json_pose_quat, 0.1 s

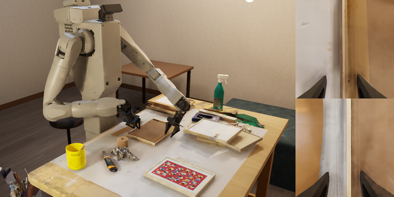R 295 39 21, 14 47 -87, 99 -3 14, 42. L 527 76 19, -23 -54 -81, -97 3 25, 42. Camera 1407 -1447 906, -53 77 -34, 82 57 0
{"right": {"position": [0.295, 0.039, 0.021], "rotation": [0.121, -0.680, -0.688, -0.224], "gripper": 0.042}, "left": {"position": [0.527, 0.076, 0.019], "rotation": [0.287, 0.687, -0.658, 0.111], "gripper": 0.042}}

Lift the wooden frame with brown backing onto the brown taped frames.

{"right": {"position": [0.297, 0.038, 0.019], "rotation": [0.120, -0.681, -0.687, -0.223]}, "left": {"position": [0.527, 0.077, 0.017], "rotation": [0.283, 0.689, -0.658, 0.111]}}
